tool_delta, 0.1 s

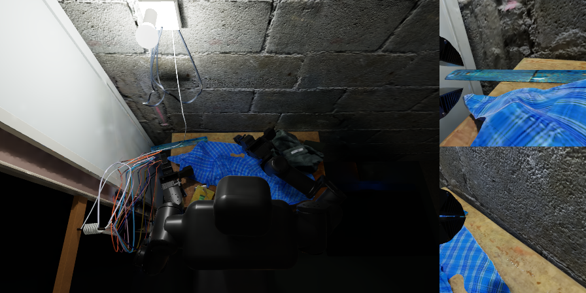R 82 1163 515, -48 68 55, 44 73 -52, 0. L -321 1264 446, -35 48 81, 9 87 -48, 27. Camera 1306, -1 93 37, 100 1 0

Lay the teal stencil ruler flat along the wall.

L499498510500499500501
